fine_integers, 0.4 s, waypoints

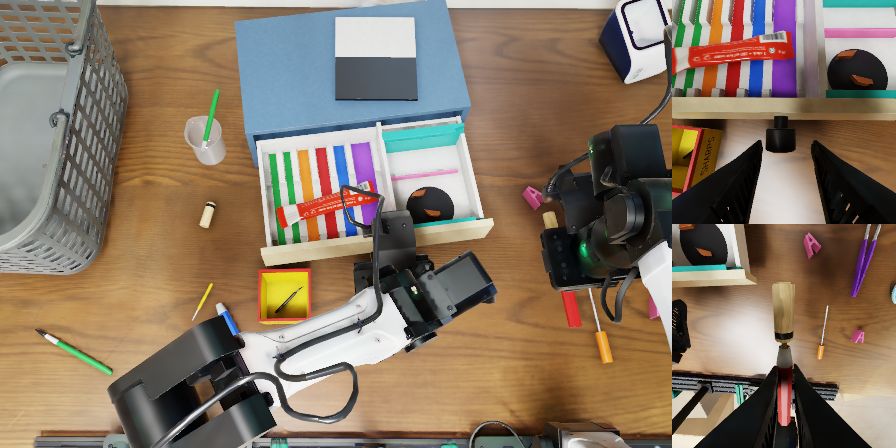R 227 -241 190, 8 0 -100, 14 -99 1, 14. L 256 -32 82, 56 8 -83, 14 -99 0, 49. Camera 33 39 898, 33 0 -94, 0 -100 0
22669,-24113,18985,31296,2213,1238,1421,25613,-3160,8215,-29597,-2029,-9086,4949

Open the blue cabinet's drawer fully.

22649,-24113,18968,31297,2215,1228,0,25958,-2775,8108,-29400,-2117,-9116,5036
